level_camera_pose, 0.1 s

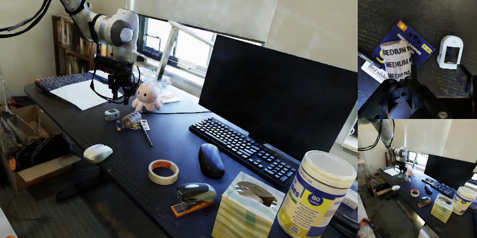R -187 388 918, -2 100 -7, -85 2 52, 57. Camera 483, 6 43 90, 99 -15 0
R453597480498600493415502552057

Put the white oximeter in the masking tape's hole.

R449599479498600496418501557058
